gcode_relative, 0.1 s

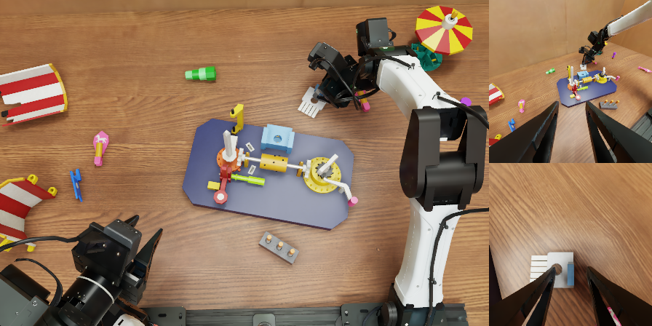R 511 -154 29, 27 42 -86, 83 -56 -1, 44. L 141 181 280, 80 -45 -41, -50 -87 -2, 39. Camera 30 36 886, 33 -1 -94, -2 -100 0

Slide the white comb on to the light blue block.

T1 G91 G1 X0.0 Y0.0 Z0.0 A0.0 B0.0 C0.0 S43.8
T2 G91 G1 X0.0 Y0.0 Z0.0 A0.0 B0.0 C0.0 S39.9
